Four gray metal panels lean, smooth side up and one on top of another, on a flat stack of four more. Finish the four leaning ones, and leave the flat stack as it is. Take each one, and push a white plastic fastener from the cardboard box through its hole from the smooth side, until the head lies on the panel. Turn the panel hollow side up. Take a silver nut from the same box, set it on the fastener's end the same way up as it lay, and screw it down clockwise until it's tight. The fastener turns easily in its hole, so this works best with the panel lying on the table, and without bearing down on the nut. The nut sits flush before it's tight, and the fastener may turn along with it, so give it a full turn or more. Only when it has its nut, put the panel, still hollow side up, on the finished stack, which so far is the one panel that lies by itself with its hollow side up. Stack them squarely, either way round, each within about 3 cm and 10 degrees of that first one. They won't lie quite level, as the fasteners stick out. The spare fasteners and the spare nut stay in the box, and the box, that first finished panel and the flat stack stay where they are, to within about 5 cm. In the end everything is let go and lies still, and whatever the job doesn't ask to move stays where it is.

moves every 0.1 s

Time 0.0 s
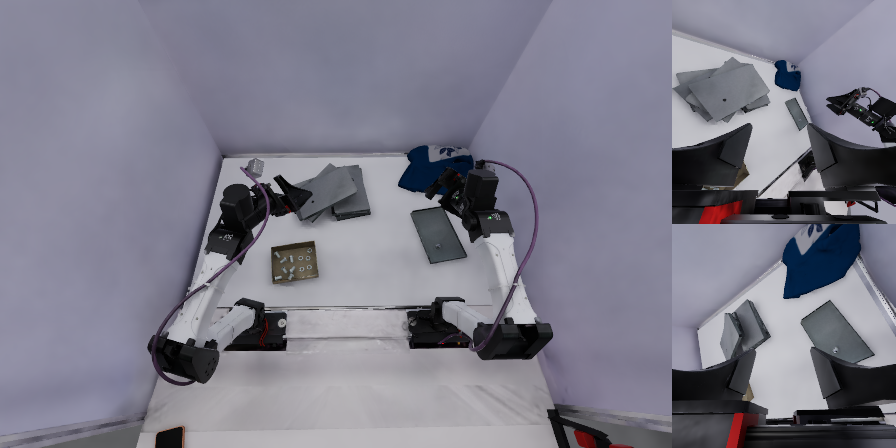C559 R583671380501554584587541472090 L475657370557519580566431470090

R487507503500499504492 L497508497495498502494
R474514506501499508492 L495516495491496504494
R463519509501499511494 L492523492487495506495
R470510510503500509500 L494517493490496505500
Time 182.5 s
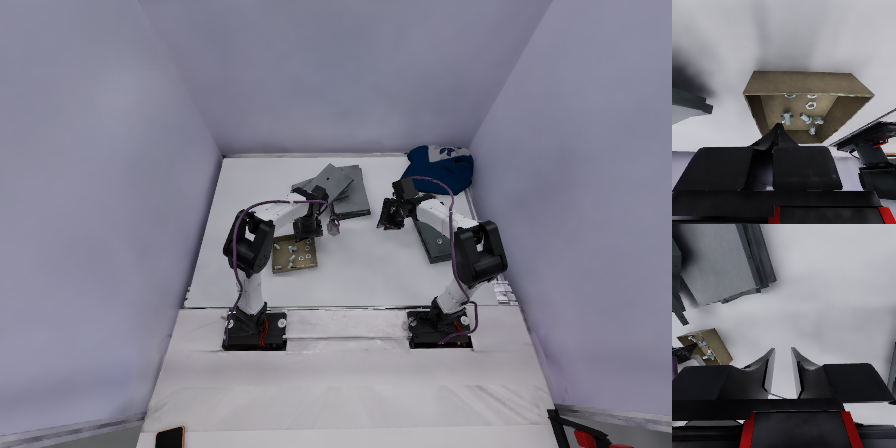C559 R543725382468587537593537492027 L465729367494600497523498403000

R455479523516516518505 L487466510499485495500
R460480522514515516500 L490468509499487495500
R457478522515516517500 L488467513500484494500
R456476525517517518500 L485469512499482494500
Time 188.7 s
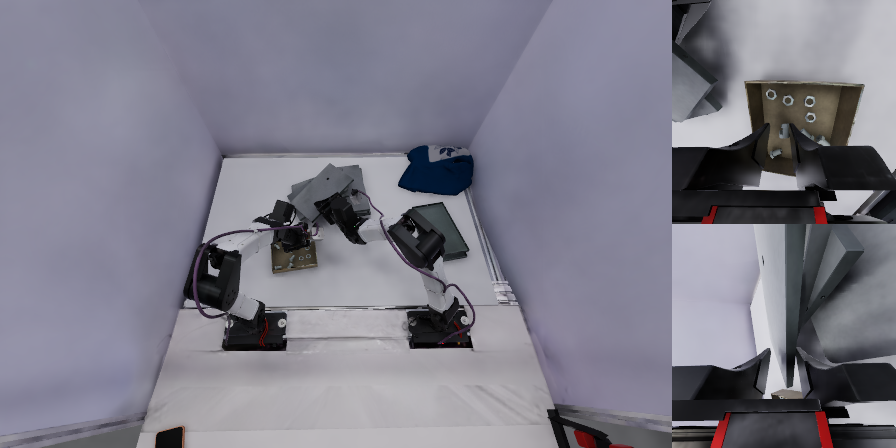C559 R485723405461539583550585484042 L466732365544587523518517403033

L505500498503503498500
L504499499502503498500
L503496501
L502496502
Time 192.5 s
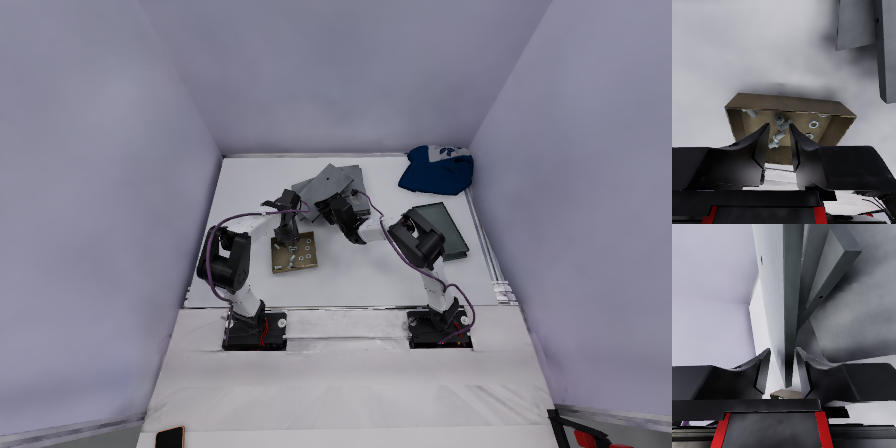C559 R485724405461539583551585484042 L456733366492597523596501528033

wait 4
L502504500500502499500
L502507500
L502510500500503499500
L502512500500503499500
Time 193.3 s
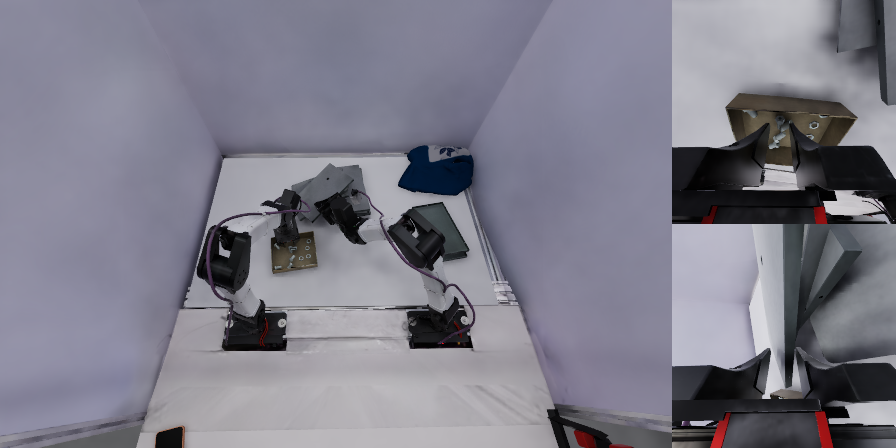C559 R485724405461539583551585484042 L456733367492597523596502529033

L502515499500503499500
L501517497499503499500
L501517496499503499500
L501514496499503499500
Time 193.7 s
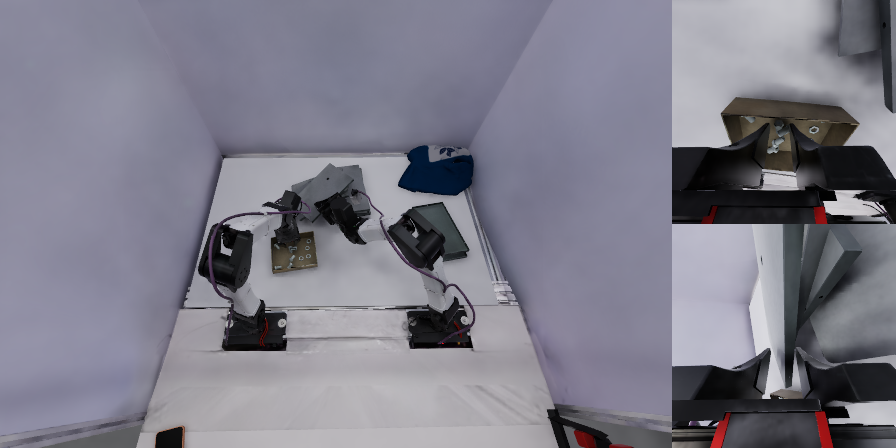C559 R485724405461539583551585484042 L456735367492597523596501529033

L501511496499503499500
L501509496499503499500
L500509495499503499500
L500509494499503499500
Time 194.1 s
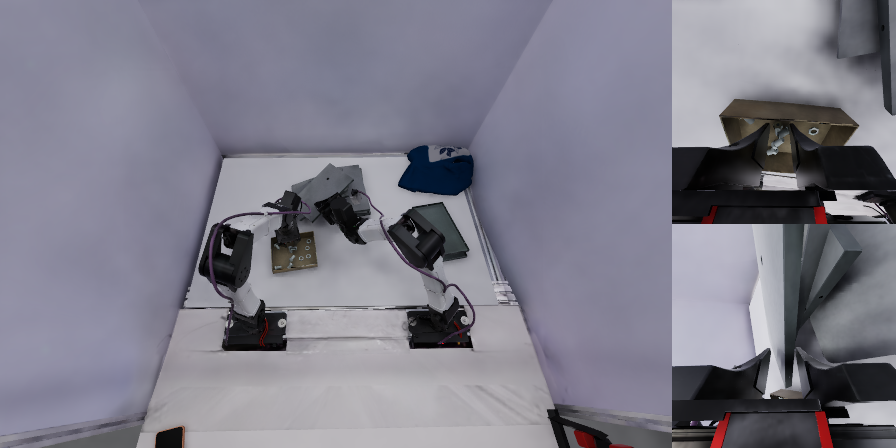C559 R485724405461539583551585484042 L456736368492597524596501529033

L500509494498503499500
L501507495498503499500
L501503499
hold
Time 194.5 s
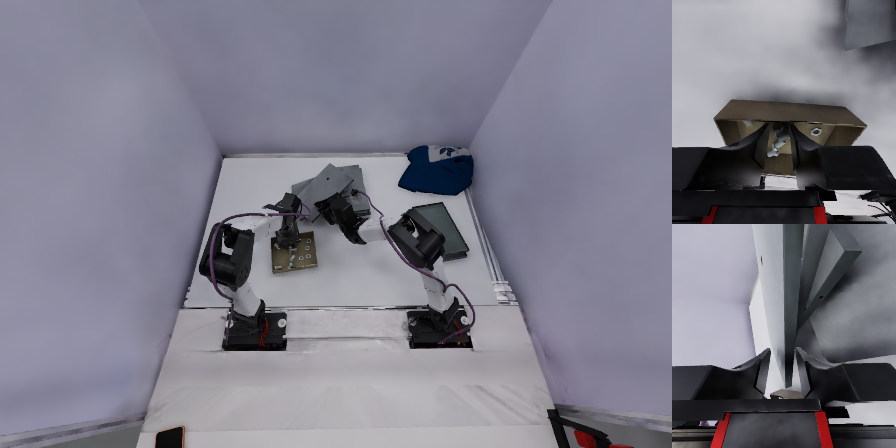C559 R485724405461539583551585484042 L456738366493597523597501526033

hold
hold
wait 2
L498501499
L496501498500498501500
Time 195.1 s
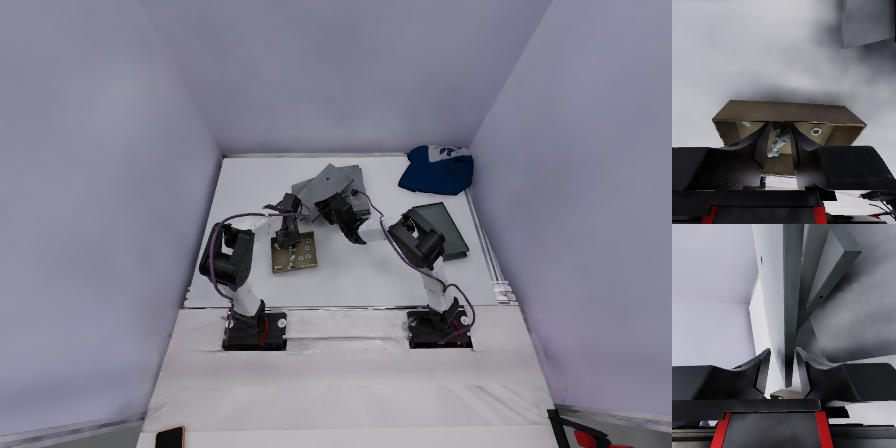C559 R485724405461539583551585484042 L456738366494597523597500525033

L497501498500498501494
L498500499500499501494
L499499501500499500468
L498499501501499500472
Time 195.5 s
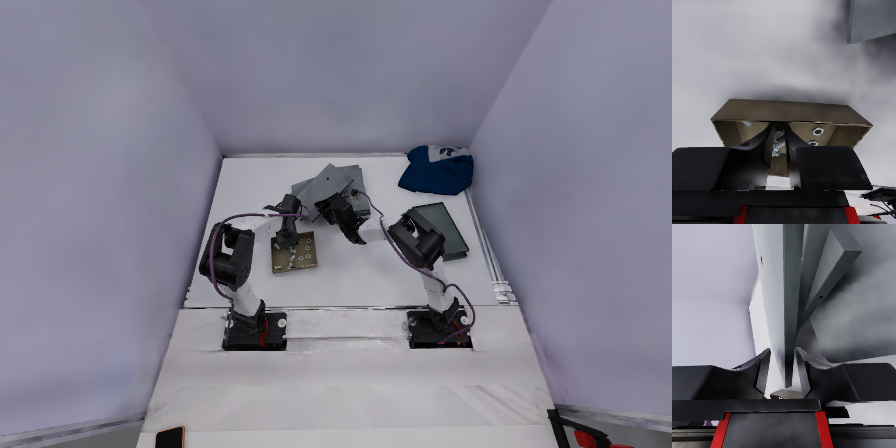C559 R485724405461539583551585484042 L456739365494597522597501525017

L499499501501499500483
L499499501501499500485
L499499501501499500485
L499499501500499500485
L498494498501502500490
L496490495501504500490
L492490490501509500490
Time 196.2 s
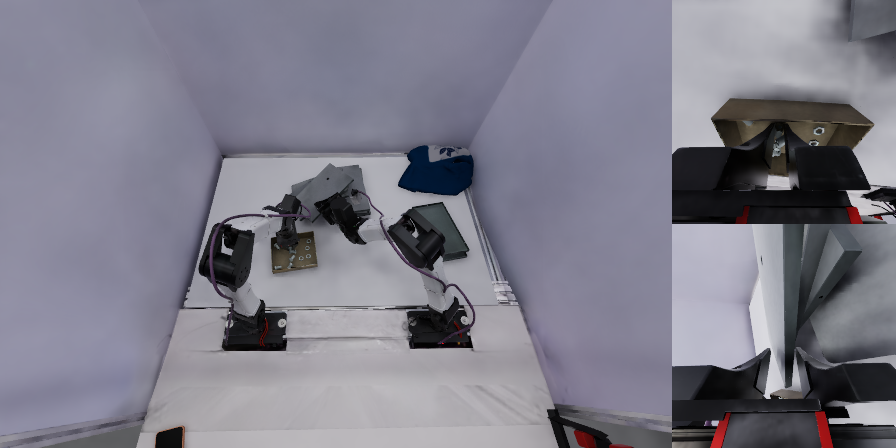C559 R485724405461539583551585484042 L456738365494597522597501524016

L490490486501514500490
L488492483501517500490
L489493483501519499490
L492498488501517499490
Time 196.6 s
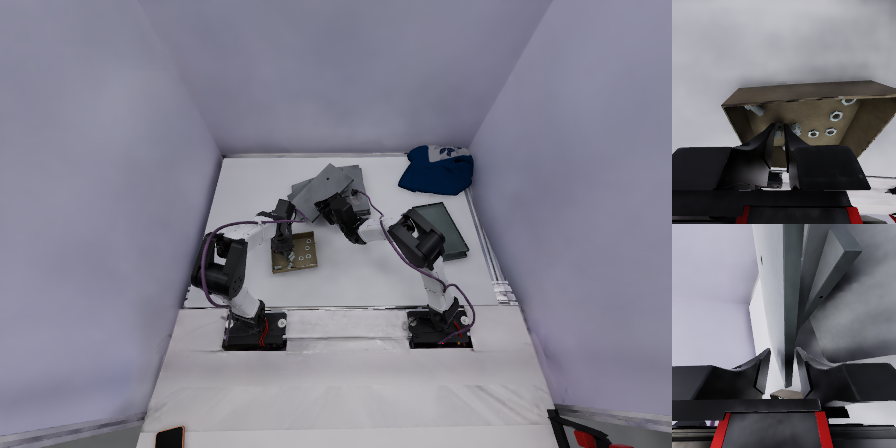C559 R485724405461539583551585484042 L452738359496597522599502511016

L495501494502514499490
L500501500502510499490
L502498502503506498490
L502497503502504498515
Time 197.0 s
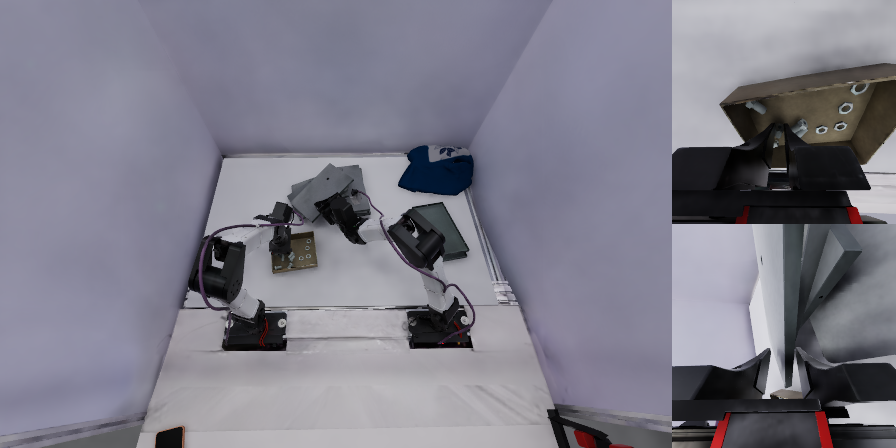C559 R485724405461539583551585484042 L450739357497597522600502503016

L502497503502502498515
L502497503502502499514
L502497502
L502497502
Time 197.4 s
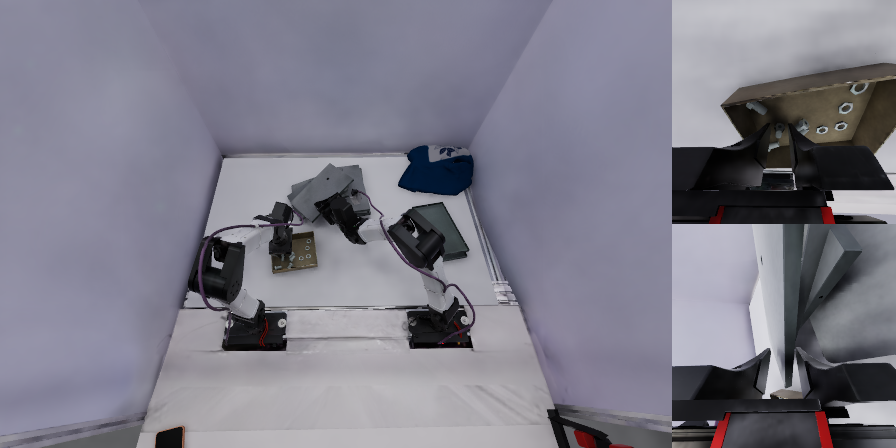C559 R485724405461539583551585484042 L450739358498597523600502502029

L502497502
L502497501
L501491501495500499500
L500485501490500500500
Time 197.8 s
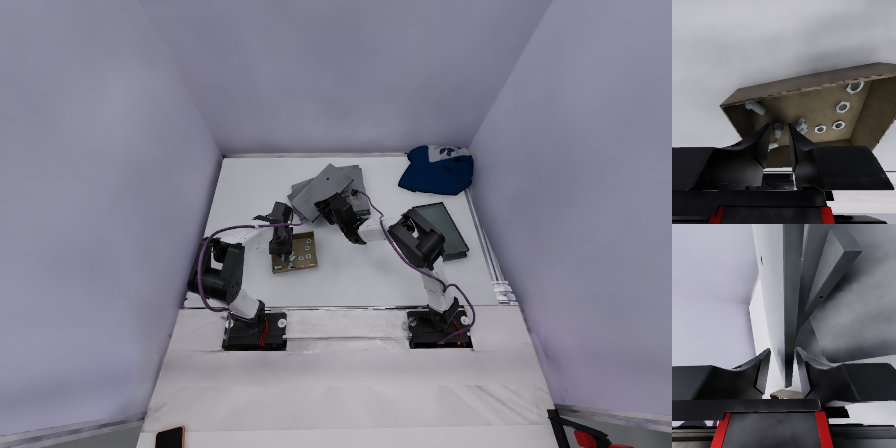C559 R485724405461539583551585484042 L451737358500597523600500501029

L500484502483501500500
L499487501478501501500
L497497493474501502500
L496501485471501502500
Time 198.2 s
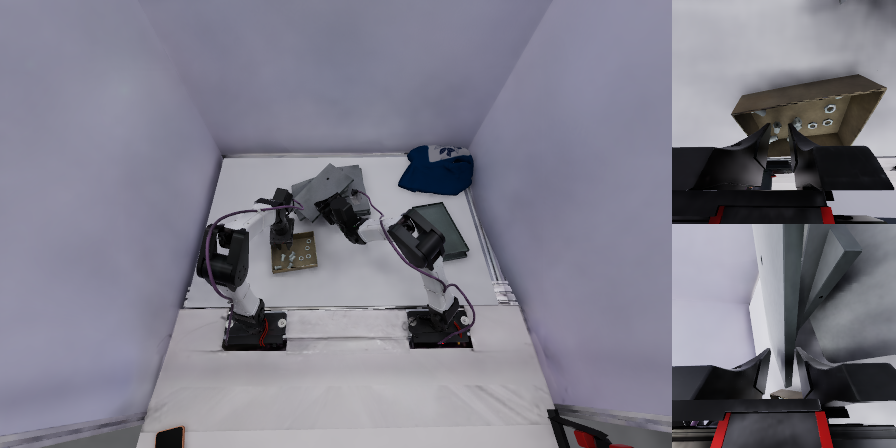C559 R485724405461539583551585484042 L452733362500600509600500500029

L496501484478501502500
L496499485484500501500
L496498486490500501500
L497498490492500501500
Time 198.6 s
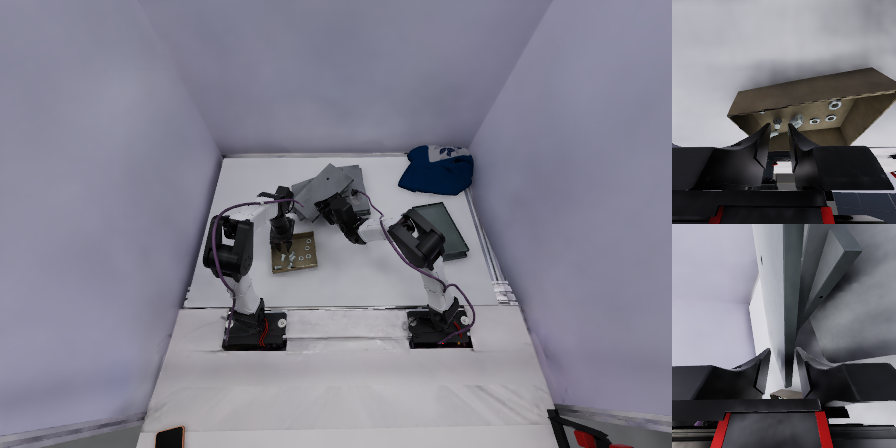C559 R485724405461539583551585484042 L452734360500600498600500499029

L498498494494500501500
L498498495495500501500
L498499497496500501500
L498501497497499501500
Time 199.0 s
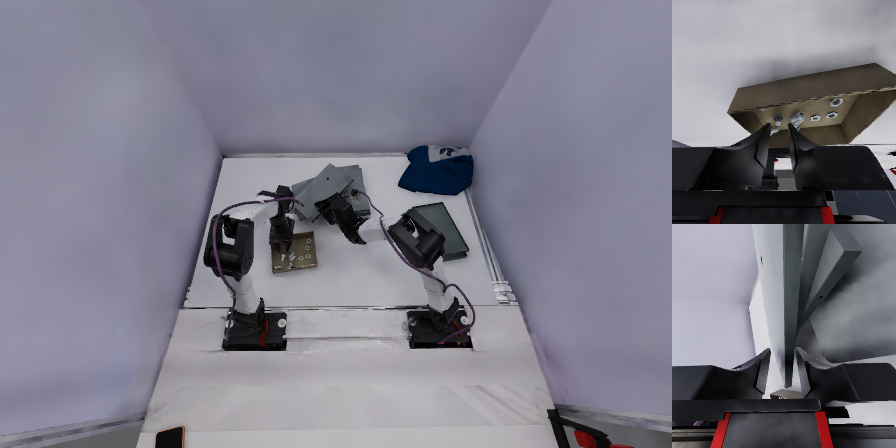C559 R485724405461539583551585484042 L451733359500600495600500499029

L499501498
hold
hold
hold
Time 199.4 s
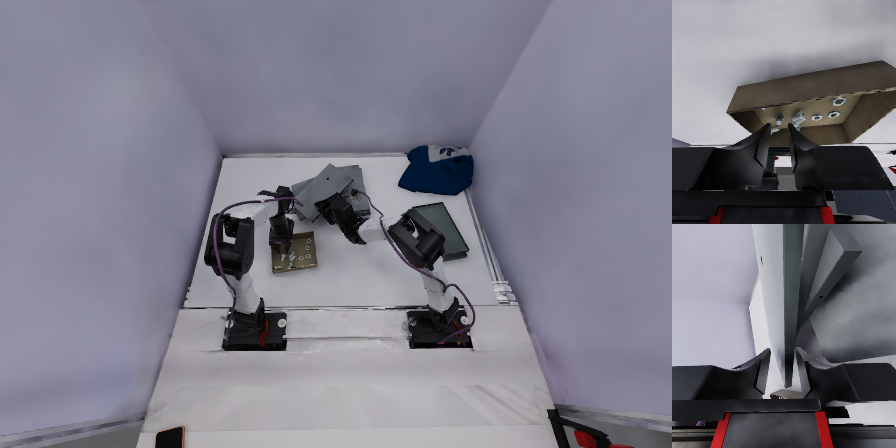C559 R485724405461539583551585484042 L451733359499600493600500499029

hold
L503495500504503497500
L505490498508507494500
L508489496513512491500
L510489493517515488500
L512493495519518487500
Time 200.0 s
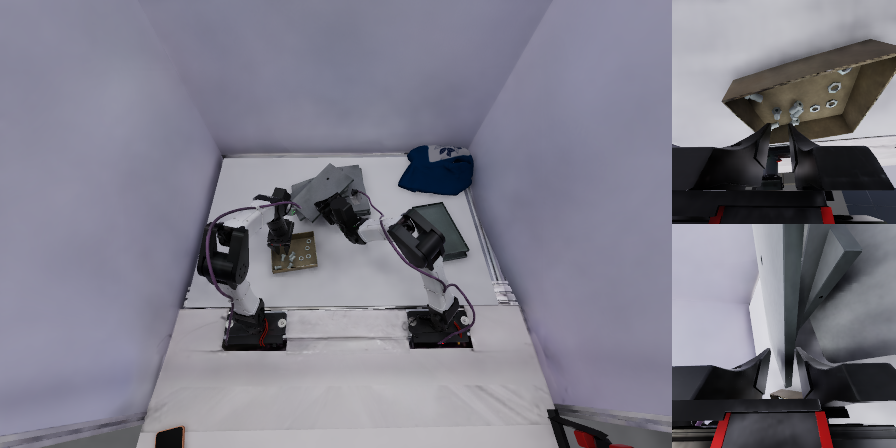C559 R485724405461539583551585484042 L452731356506600501599494491029

L513497499521519486500
L514500501521520485500
L515500501522520485500
L516498503522520485500
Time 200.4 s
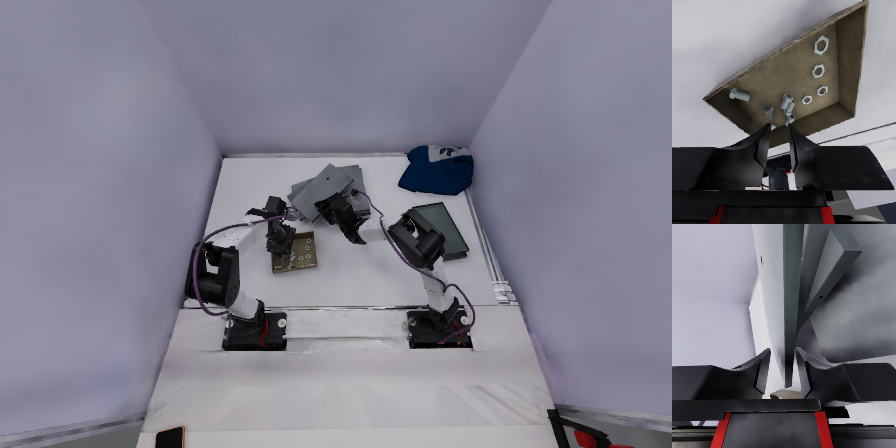C559 R485724405461539583551585484042 L454731353519597514595485474029

L516498505522519486500
L514498507519515488500
L513500507518514488495
L513502506517514489495
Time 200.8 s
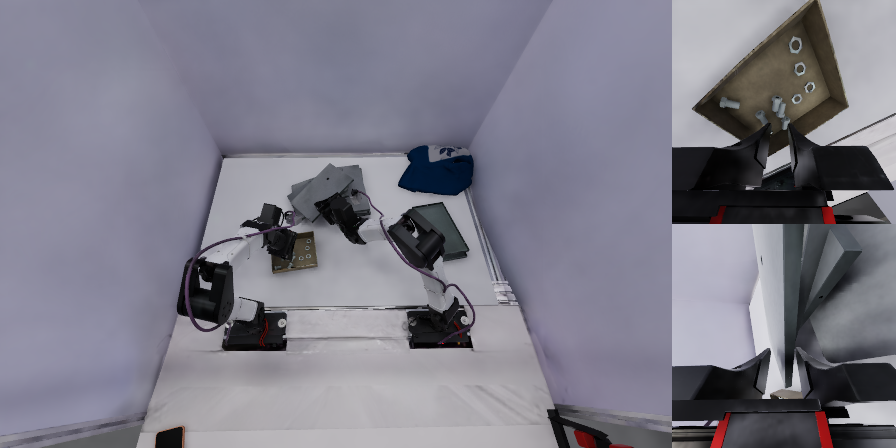C559 R485724405461539583551585484042 L457731352531592523589480459027

L511502505516513490500
L510500506513510492500
L508497508511507494500
L507497508508505496500
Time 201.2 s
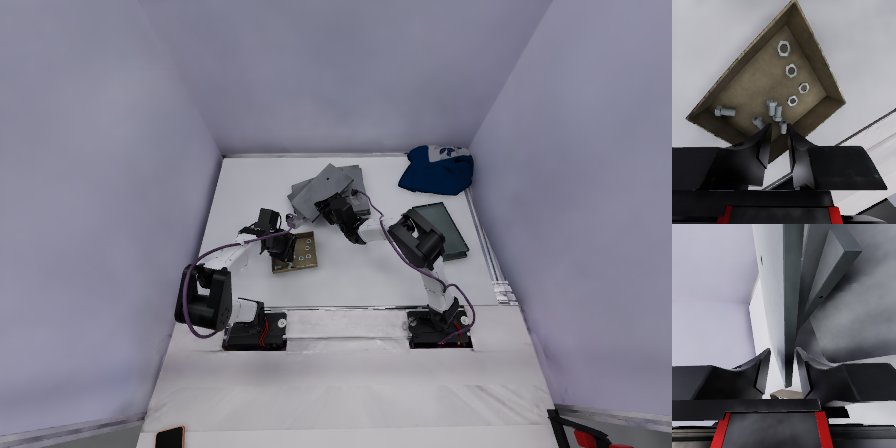C559 R485724405461539583551585484042 L458732352538588527585478452026

L505498505507503497500
L504498504506503497500
L504499503505502497500
L504498503505502497500
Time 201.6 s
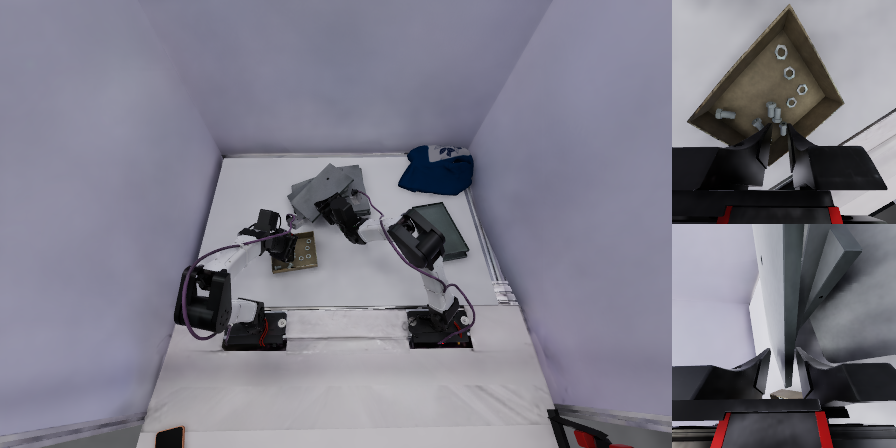C559 R485724405461539583551585484042 L459732353540587529584479450026

L503499503503501498500
L501499502
hold
hold
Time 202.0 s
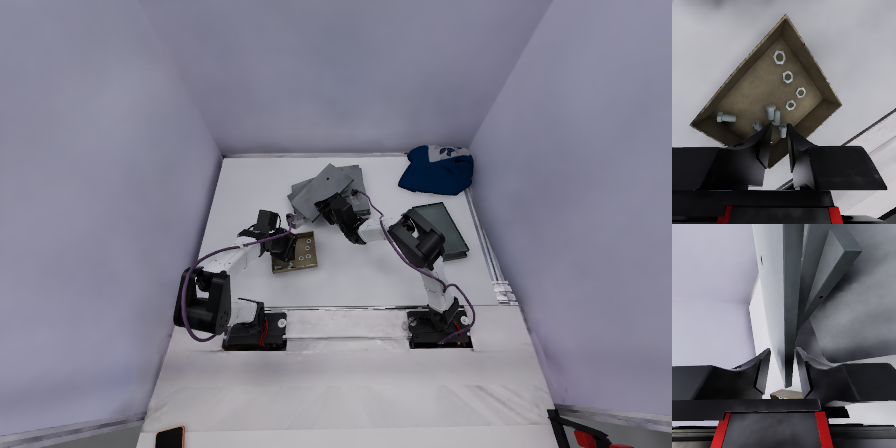C559 R485724405461539583551585484042 L460731353542585531583479448026

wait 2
L497497501496497503500
L495493502492493506500
L492493505488489510500
L489495507484486513500
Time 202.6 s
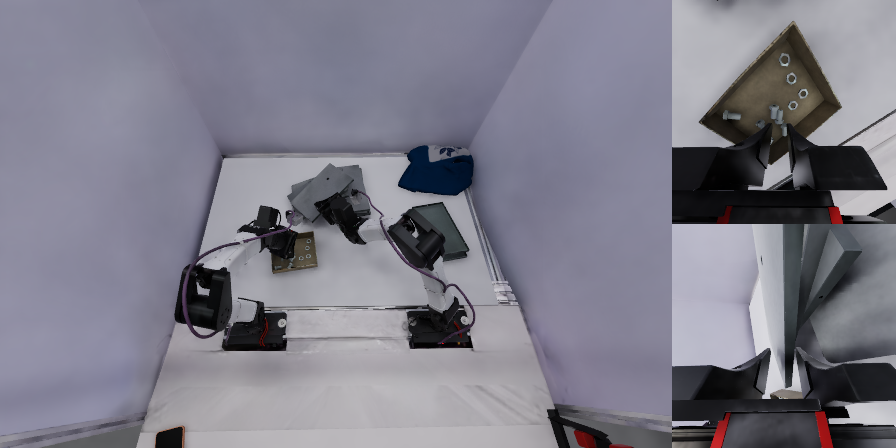C559 R485724405461539583551585484042 L459729356537588530586479453026

L486502504481483515500
L486506499478483516500
L486507497478482517500
L486505497478482518500
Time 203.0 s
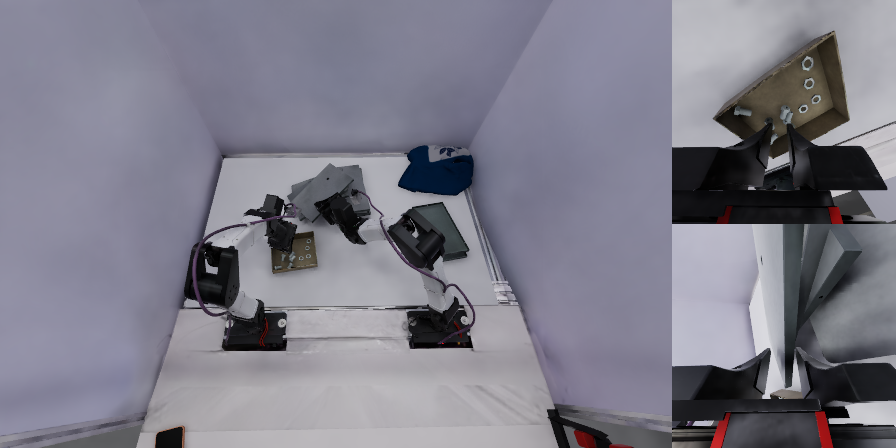C559 R485724405461539583551585484042 L456731359523596518593483469026

L486504497480482517500
L486504495481484517500
L488503493484486515500
L489503493485488514500
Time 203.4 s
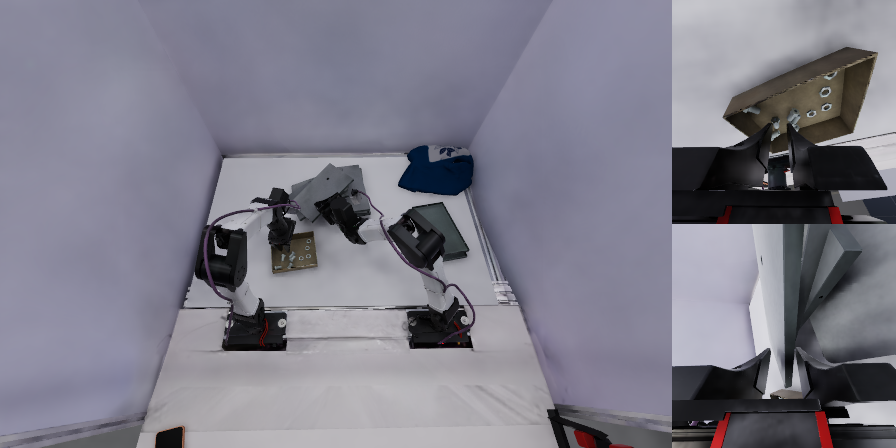C559 R485724405461539583551585484042 L453732360511599506598490483026

L490503493486489513500
L491504495486489513500
L492503494489492511500
L494500493492494509500
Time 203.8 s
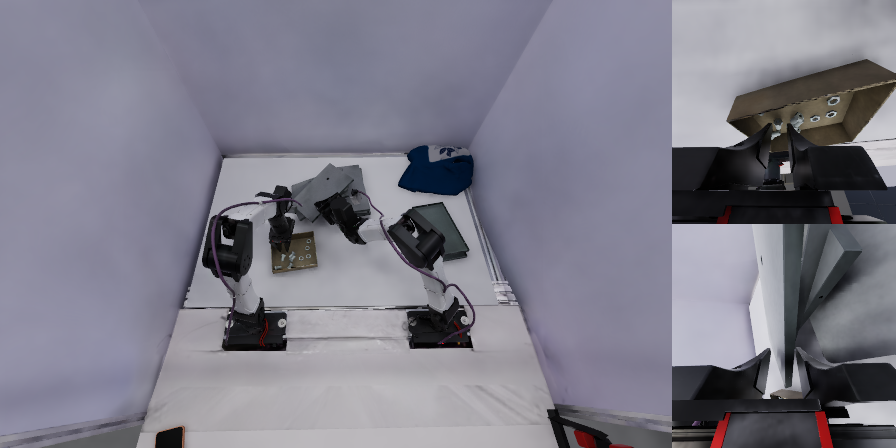C559 R485724405461539583551585484042 L452734361505600498600495492026

L495498492494497507500
L496497494495498506500
L497497495496498505500
L497497496496498505500
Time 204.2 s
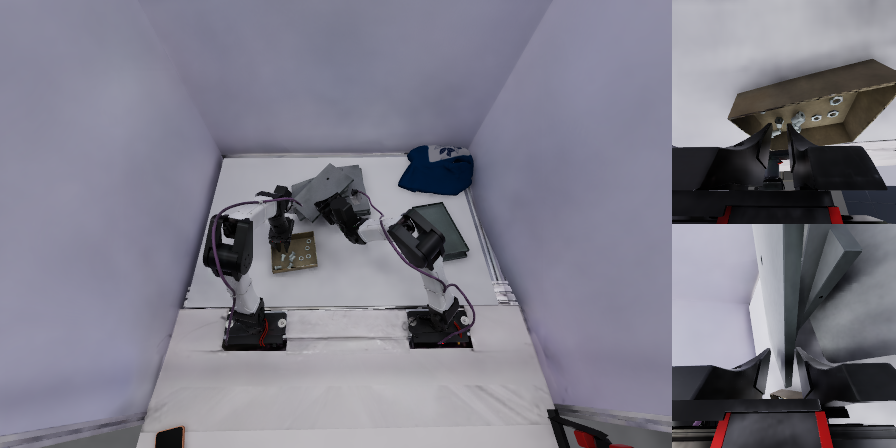C559 R485724405461539583551585484042 L451734360503600496600497494026

L498498495497499504500
L498499496497499503500
L499500496
hold
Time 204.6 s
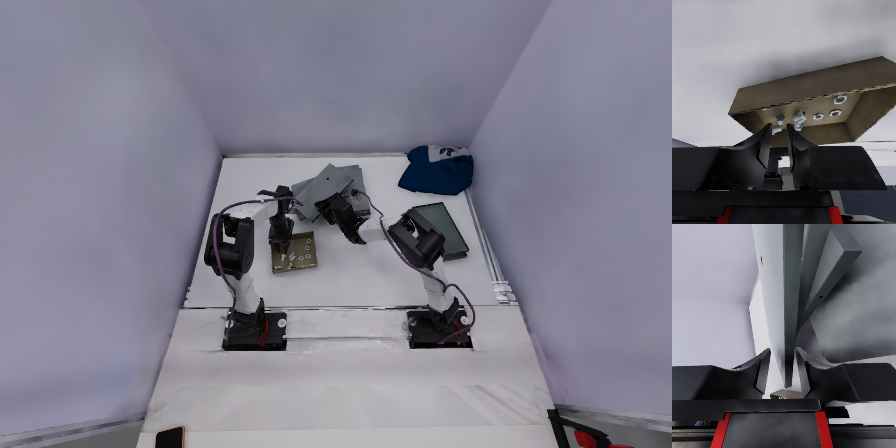C559 R485724405461539583551585484042 L450733359500600493600500495026

hold
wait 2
L501503500501502500500
L502506499501503500500
L502509499501504500500
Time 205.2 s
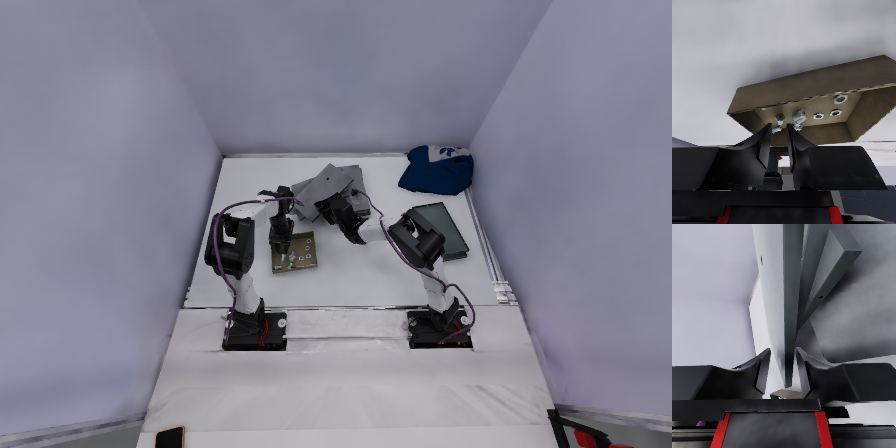C559 R485724405461539583551585484042 L451733359499600493600500494026

L501512498500503500500
L499514498
L498516497
L498516497
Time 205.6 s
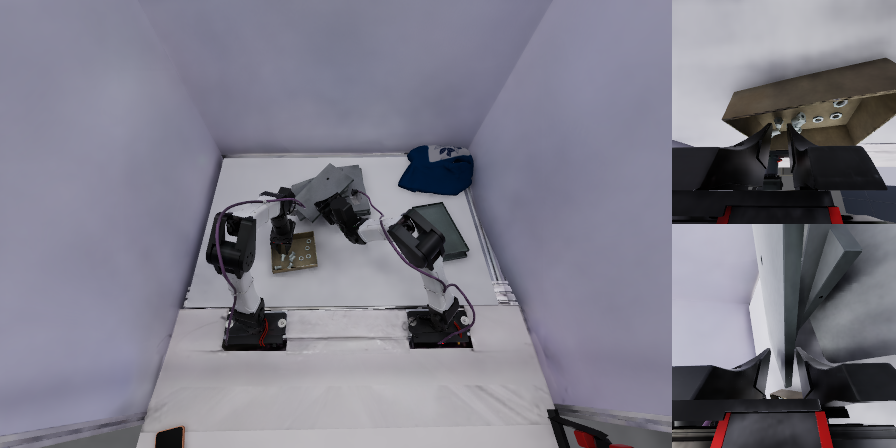C559 R485724405461539583551585484042 L451735359499600492600500494026

L498514497
L498512498
L498509498
L498508498
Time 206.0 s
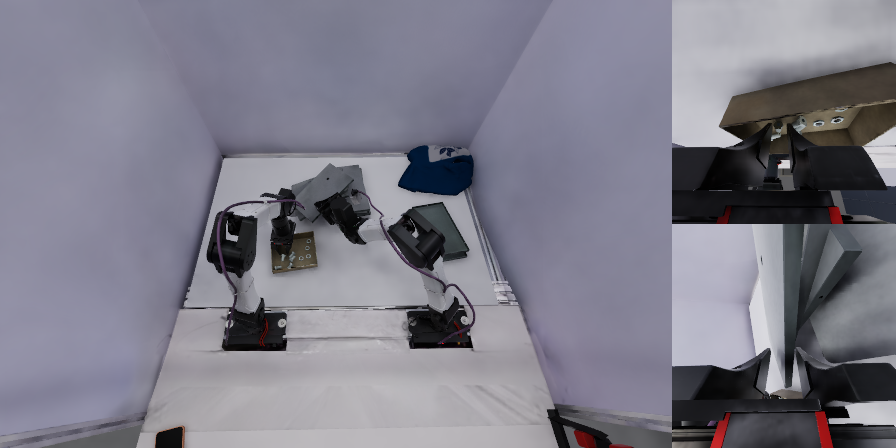C559 R485724405461539583551585484042 L451737359499600493600500494026

L498507497
L498507496
L498506497
L499503499
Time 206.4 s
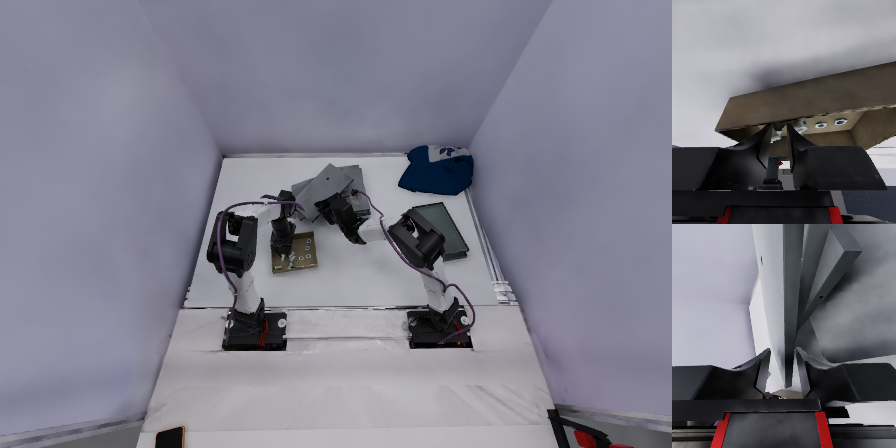C559 R485724405461539583551585484042 L451739358499600492600501493026

hold
hold
hold
hold
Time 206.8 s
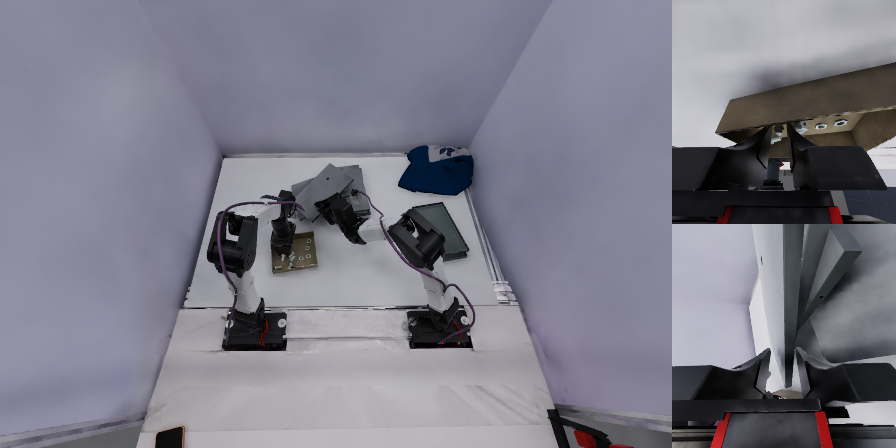C559 R485724405461539583551585484042 L451739358499600493600500492026

hold
R500498500500500500491 L503486495500498500500
R499496500500500501490 L507472490500496500500
R499494500500500501493 L510461487500495500500
R499494500500500500467 L504452488501493499500
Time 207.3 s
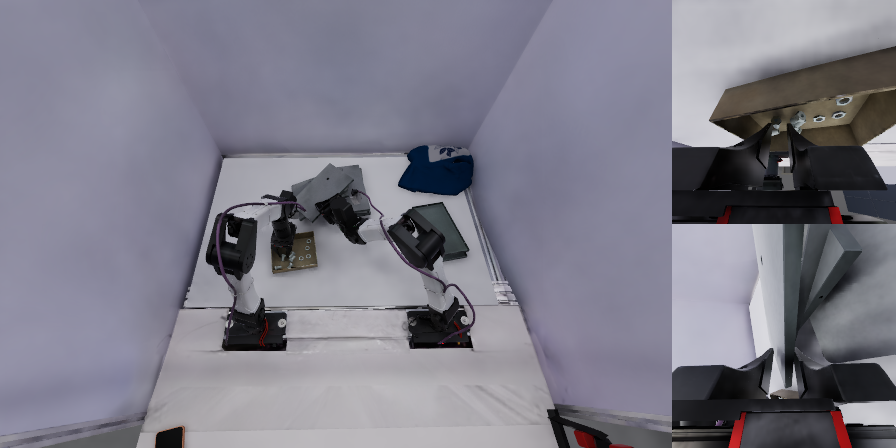C559 R485724405461539583551585484027 L452735356499600491600501492026

R499495500500500500468 L497448492502490499500
R499494500500500501480 L485453495502489499500
R501499498499500498482 L477458495501489499500
R501499498499500498482 L467470497500488499500
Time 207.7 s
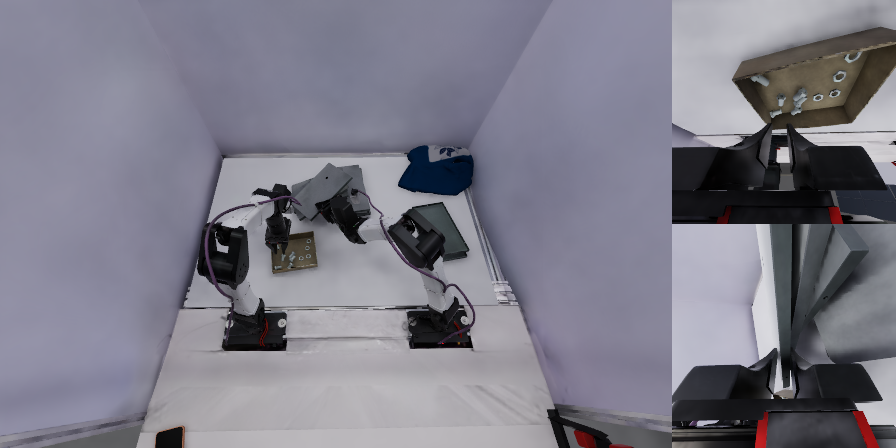C559 R485722405460538584549586484019 L449724354499600493600501499026

R501499498499500498482 L462479499500489499500
R499491498 L459490502501491499500
R496482497 L457496504502493499500
R495479497 L464498505502495499500
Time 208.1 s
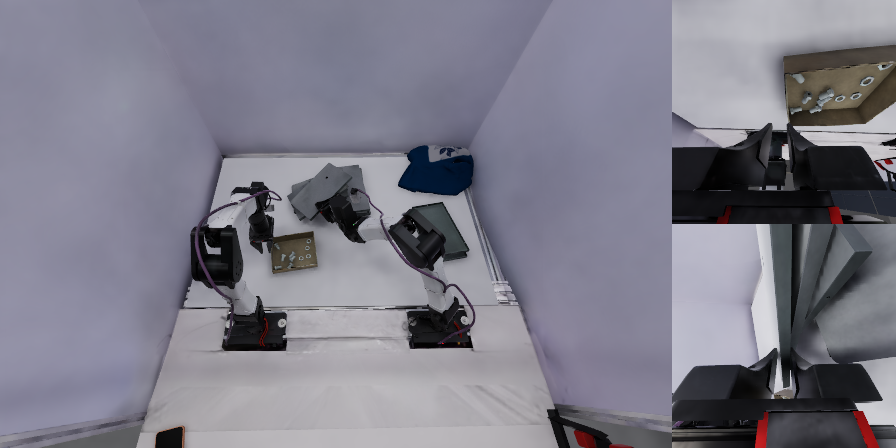C559 R484721405460539583549586484017 L436723355501600491599500511026

R493471496 L472511498502493500500
R494471495500500498485 L480524492502491500500
R500483494498501497489 L486525491502491500500
R497474494499501498489 L492514498503494500500
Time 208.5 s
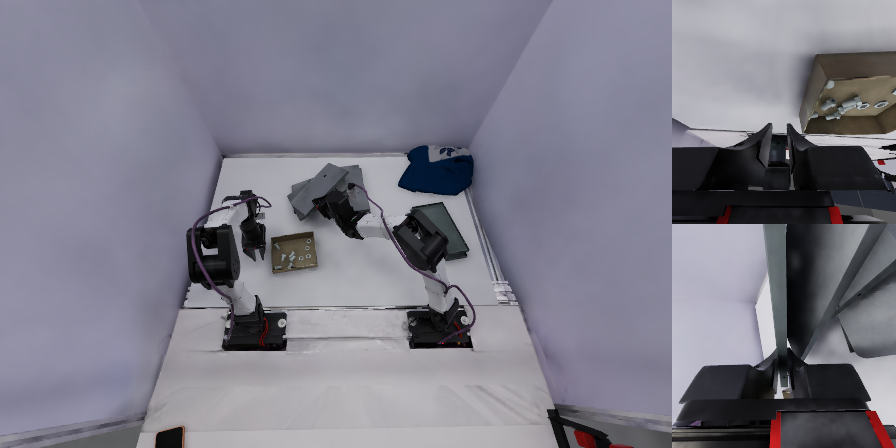C559 R482715405460539583550585484012 L430730350501599488598501518026

R494465494500500499489 L495502509506496500500
R496456491497499503490 L497497510506497500500
R499449488496498507490 L498496506504497500500
R505442482492497514490 L498496504503497500500
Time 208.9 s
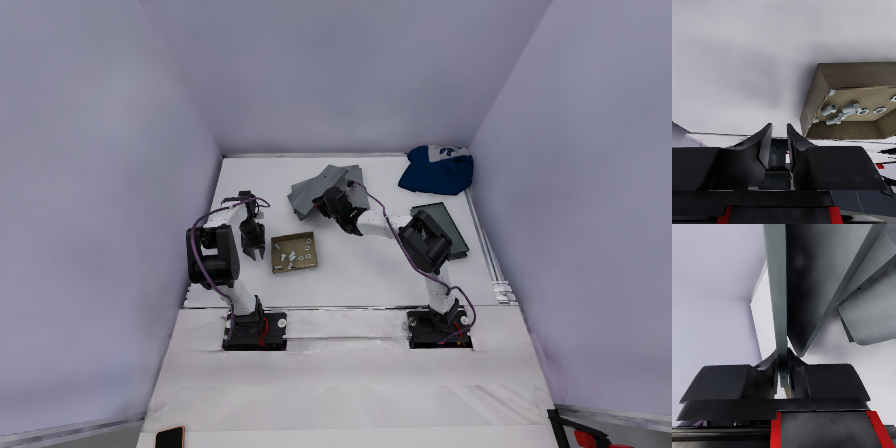C559 R482711402462547580554581478011 L429731351501600491598501519026

R508435479489495521490 L498496503502497500500
R510430478486495526490 L498496503502498500500
R512429479485495528490 L499496503
R515433480483496527490 L500496503
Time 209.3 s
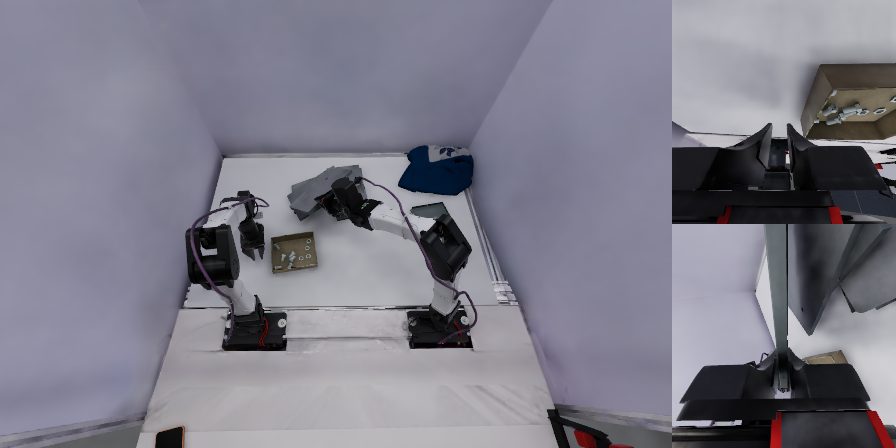C559 R486699396453553570543583466011 L429731351501600491598500520026

R515438477482495526490 L500496503
R513442475480494526490 L500497502
R511441473480494526490 L500498502
R510443474480495525490 L500499502
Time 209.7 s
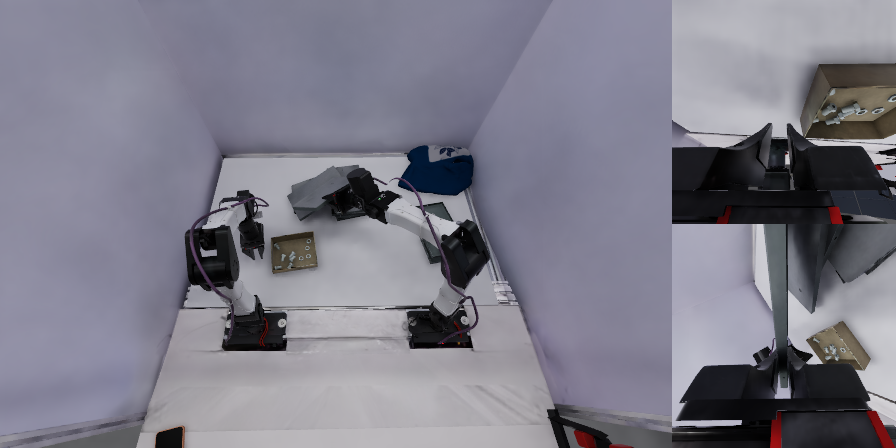C559 R493691390444560557531579448011 L429730352501600492598500520026

R510446474480495525490 L500499502
R510451472479495524490 L500499502
R511456472478494523490
R512460470477494522490
